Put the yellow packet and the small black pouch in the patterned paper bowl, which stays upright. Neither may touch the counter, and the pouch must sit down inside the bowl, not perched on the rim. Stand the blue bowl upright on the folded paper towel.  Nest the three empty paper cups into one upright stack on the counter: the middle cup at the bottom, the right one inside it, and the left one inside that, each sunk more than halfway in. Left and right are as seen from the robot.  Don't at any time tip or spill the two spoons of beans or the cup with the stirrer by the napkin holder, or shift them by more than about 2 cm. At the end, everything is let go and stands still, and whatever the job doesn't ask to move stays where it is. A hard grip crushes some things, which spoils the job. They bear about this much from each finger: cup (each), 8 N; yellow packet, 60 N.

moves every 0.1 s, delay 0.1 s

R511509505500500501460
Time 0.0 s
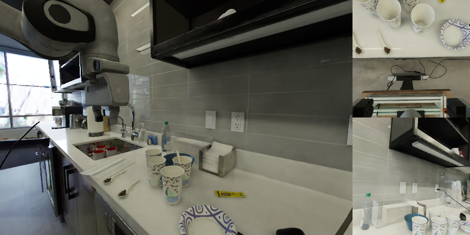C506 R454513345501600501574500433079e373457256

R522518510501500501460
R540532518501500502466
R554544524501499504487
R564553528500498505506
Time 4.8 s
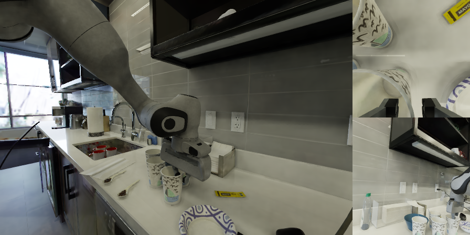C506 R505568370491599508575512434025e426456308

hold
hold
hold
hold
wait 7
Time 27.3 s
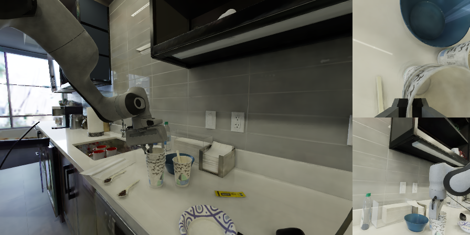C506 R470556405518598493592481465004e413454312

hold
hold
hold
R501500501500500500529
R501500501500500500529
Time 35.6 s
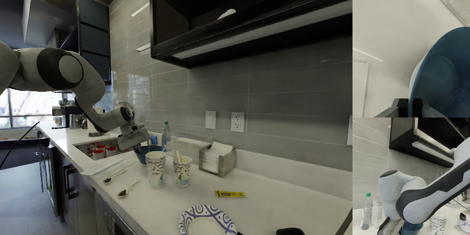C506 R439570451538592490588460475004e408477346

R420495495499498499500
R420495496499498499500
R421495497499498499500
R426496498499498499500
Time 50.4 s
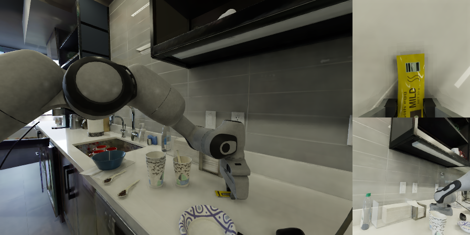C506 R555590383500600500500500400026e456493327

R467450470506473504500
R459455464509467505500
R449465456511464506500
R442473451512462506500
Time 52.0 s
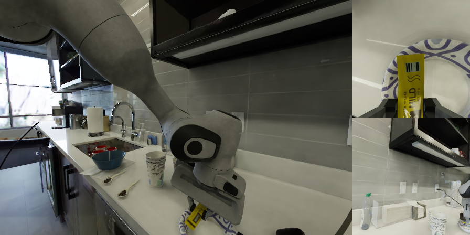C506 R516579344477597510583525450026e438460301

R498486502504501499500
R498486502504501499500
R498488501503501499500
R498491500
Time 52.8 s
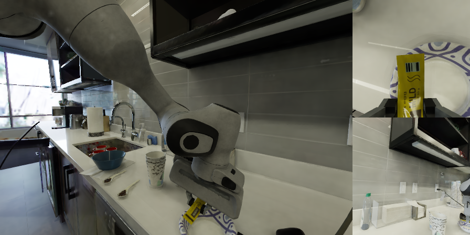C506 R515575344478597513583525450026e435458300

R502502501
R502502501
R502502501
R502502501
R502501501
R502501501
R502501501
R504508500
R505515499
R505518498
R505519498
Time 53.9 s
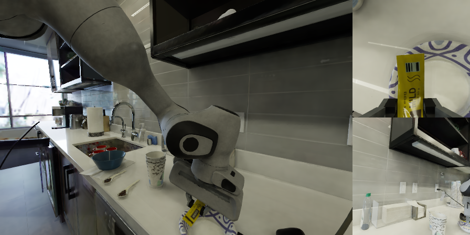C506 R515576344478597513583525450026e436458300

R504516499
R504513500
R504507500
R504503501
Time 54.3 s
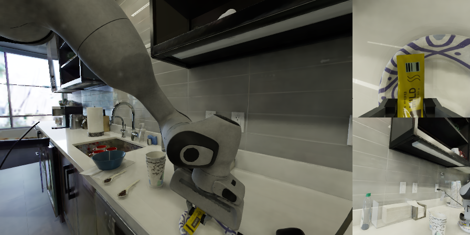C506 R516582343478597513583526450026e438460301

R503501501
R504500501
R503500501
R503500501
R503500501
R503500501
R503500501
R502500500
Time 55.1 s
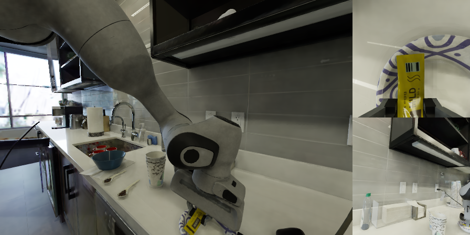C506 R516582344478597513583525450026e439460301

hold
hold
hold
hold
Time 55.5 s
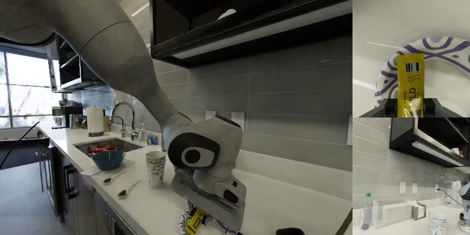C506 R517582344478597513583525450026e439461301

hold
R499500500500500501540
R499500500500500501540
R499500500500500501538
R500500500500500501517
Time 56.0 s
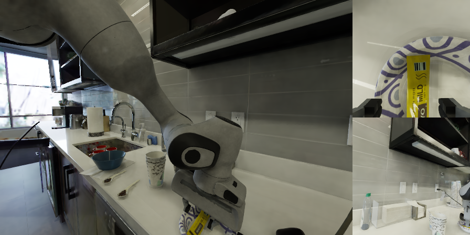C506 R516582344478597513583526450066e439461301

R500500500500500500506
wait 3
R501486499
R503472499
R516466496497491498500
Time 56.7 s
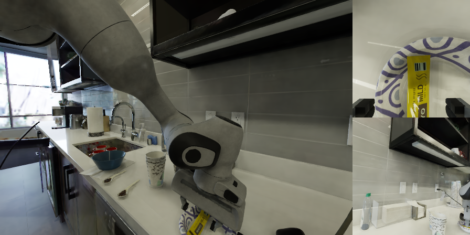C506 R517581344477596513583526451076e439461301

R528463492494482495500
R542469488490473492500
R552478486488468490500
R564487486487467490500
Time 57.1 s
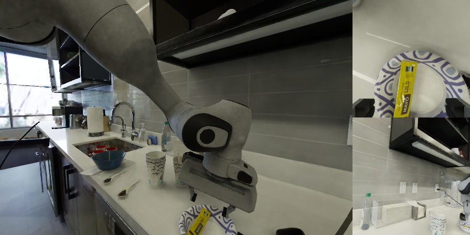C506 R527570342482598503593518469076e441462301

R574495486487467491500
R579499487486467491500
R581500488486467491500
R575500490487469491500
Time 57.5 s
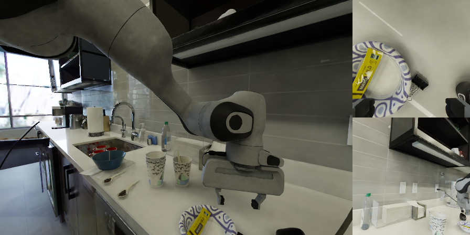C506 R548568337493599488600507502076e448468304

R569499491487471492500
R554505492489477493500
R543510493491482494500
R528512495494489496500
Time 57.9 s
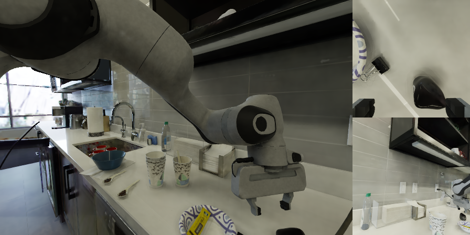C506 R564570334503598478596503526076e457476306

R519512497496493496500
R512506500497496496500
R509500501498497496500
R507495503498497496500
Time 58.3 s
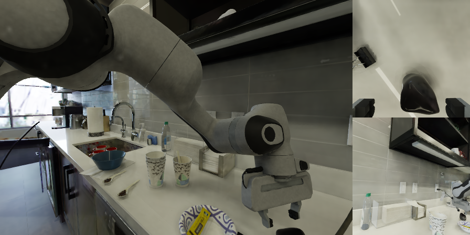C506 R567575332504597477595503530076e460480307

R506493503498498496500
R506494502498498496500
R505494502498498496500
R504496502498499497500
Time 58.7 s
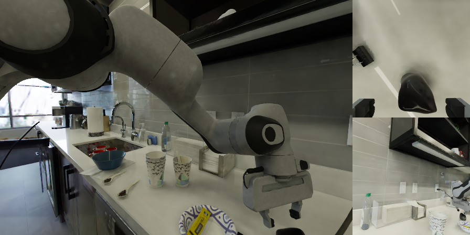C506 R568574332506597476595502532076e460481307

R501497503
R500498503
R499499503
R499499502
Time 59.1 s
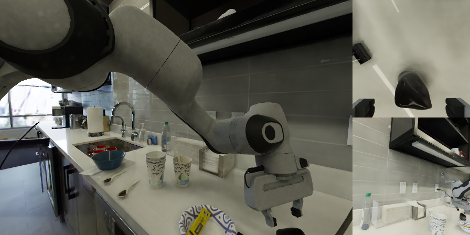C506 R569574332508597475594501533076e460481307

hold
hold
hold
hold
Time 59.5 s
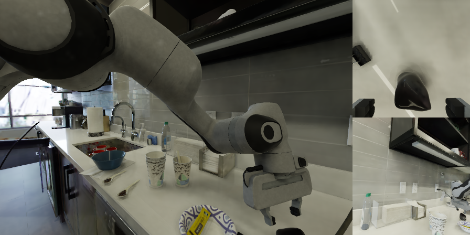C506 R569573333508597475595500532076e460481307

R502504495
R505508490
R505516488
R506525488
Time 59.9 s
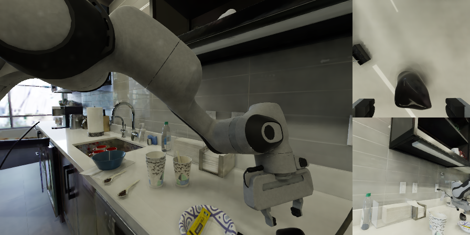C506 R569574332508596475595500531076e460481307

R505530490
R504533490
R504528492
R503523493
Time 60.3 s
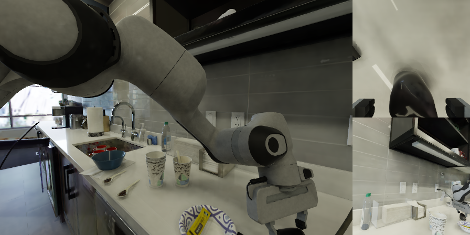C506 R570581330508596474595500531076e462484307

R503514494
R503507496
R502503497
R502502497
